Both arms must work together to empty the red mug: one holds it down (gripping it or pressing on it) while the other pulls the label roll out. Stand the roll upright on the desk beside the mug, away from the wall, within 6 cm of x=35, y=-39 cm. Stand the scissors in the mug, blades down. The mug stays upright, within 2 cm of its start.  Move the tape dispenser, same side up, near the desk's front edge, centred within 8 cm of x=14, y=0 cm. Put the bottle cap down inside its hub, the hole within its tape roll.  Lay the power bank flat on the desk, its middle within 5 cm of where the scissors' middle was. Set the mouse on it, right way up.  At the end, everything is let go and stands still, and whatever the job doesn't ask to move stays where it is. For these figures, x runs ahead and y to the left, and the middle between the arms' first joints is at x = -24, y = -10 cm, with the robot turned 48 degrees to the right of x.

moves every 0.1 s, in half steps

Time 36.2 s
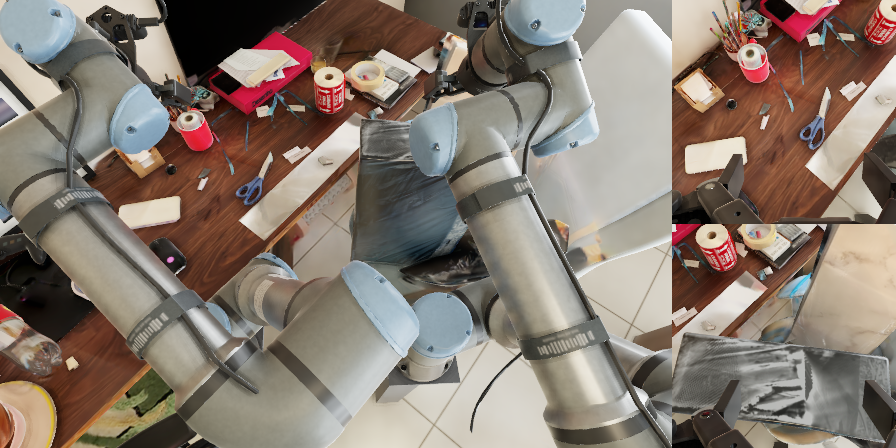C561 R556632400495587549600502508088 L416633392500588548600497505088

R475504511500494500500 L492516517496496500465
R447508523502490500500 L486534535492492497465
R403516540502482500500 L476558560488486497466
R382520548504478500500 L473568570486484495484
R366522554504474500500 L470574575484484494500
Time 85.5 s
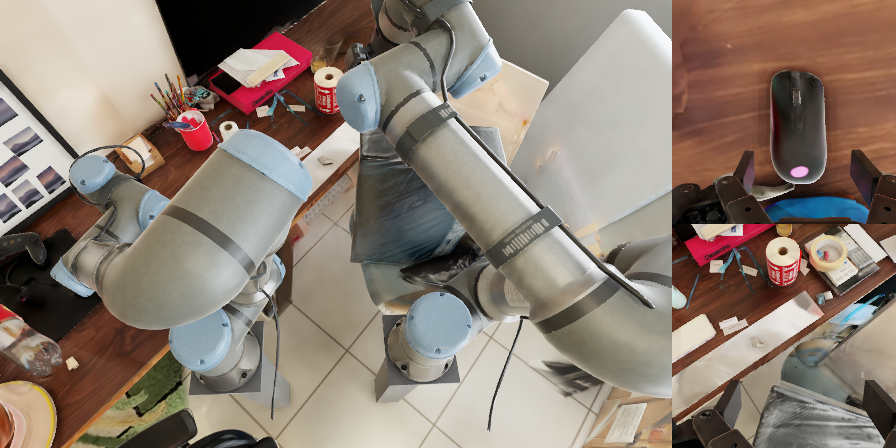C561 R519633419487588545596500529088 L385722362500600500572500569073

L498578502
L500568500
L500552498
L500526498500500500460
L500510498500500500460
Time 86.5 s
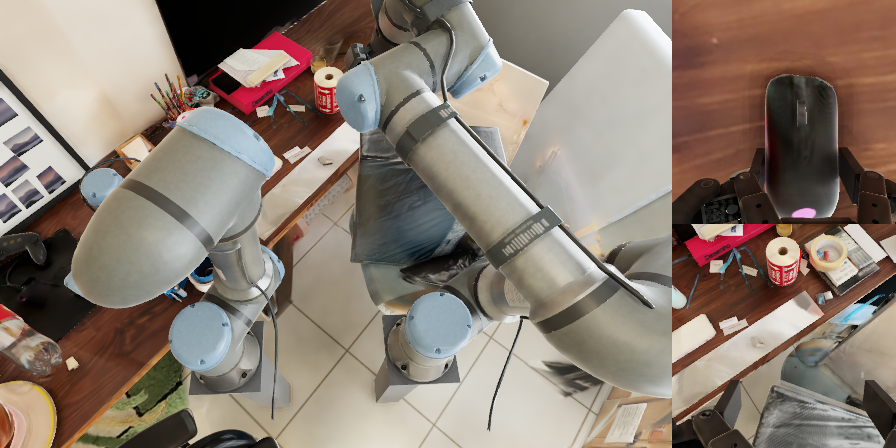C561 R519633419487588545596500529088 L385733362500600500572499570056

L498446500
L498466502
L498484500
hold
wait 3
L516500522500514500490
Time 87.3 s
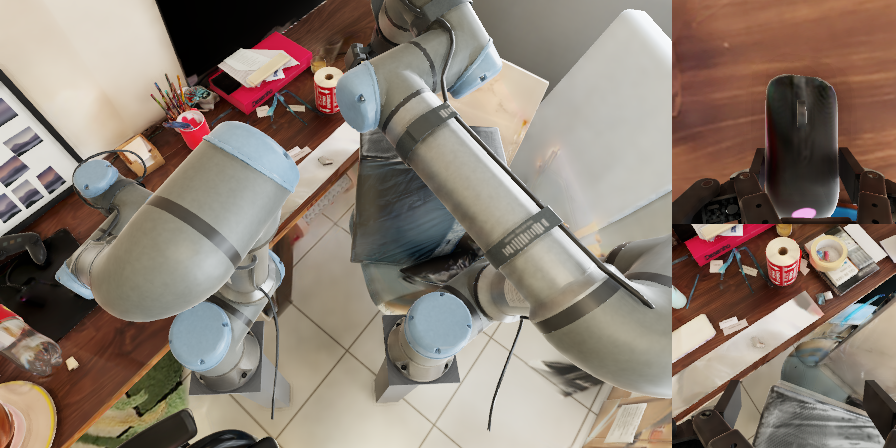C561 R519633419487588545596500529088 L385726362500600500572500569056

L532498543500528500490
L560496579500550500490
L572494598500560500490
L585494613500570500490
L585494613500570500490
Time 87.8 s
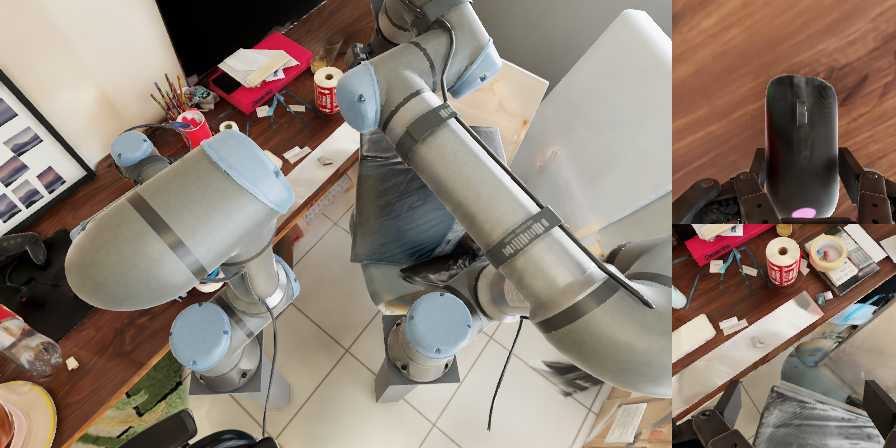C561 R519633419487588545596500529088 L400725381500600500594500533056

L587494614500572500490
L587496614500572500490
L587496614500572500490
L589496614500572500490
L587496614500572498490
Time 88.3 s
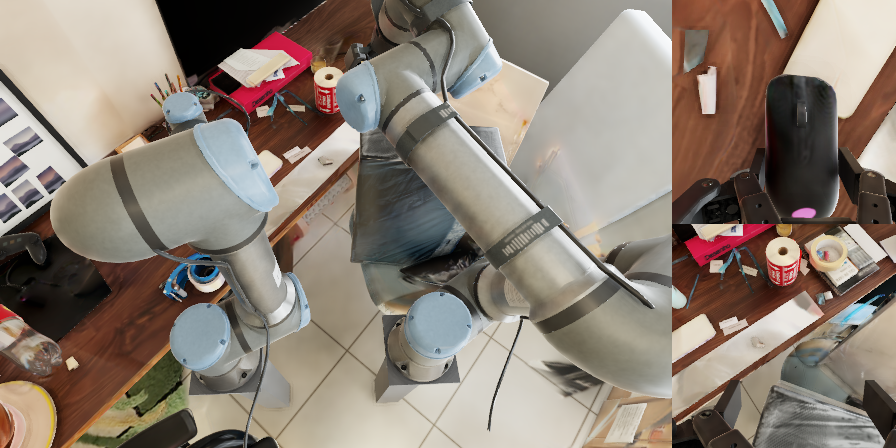C561 R519633419487588545596500529088 L418724405500600501598500482056

L589500614498572498490
L578510599498562500490
L568518585500554500490
L543536555500534500490
L526548537500522500490
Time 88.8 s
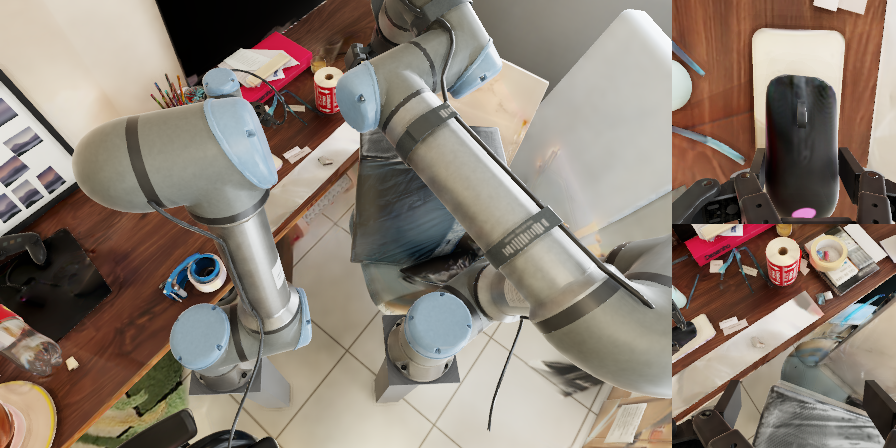C561 R519633419487588545596500529088 L434727427500600500579500439056

L511546513500508500490
L503534506
L500516500
L500510498
L502502498500500500524
